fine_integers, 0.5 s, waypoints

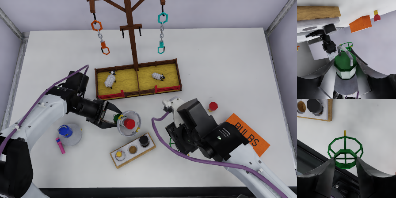R 218 -131 155, 28 32 -90, 58 -80 -11, 41. L 299 76 126, -10 -77 -64, 91 -34 26, 36. Camera 68 -35 899, 37 2 -93, 0 -100 -2
21768,-13064,15474,-27294,-8517,-5451,4138,29857,7620,12635,20177,12307,-7014,3604

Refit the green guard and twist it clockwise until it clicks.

23359,-3645,24595,-20594,-11702,-8528,0,29872,7668,12605,20164,12326,-7049,0
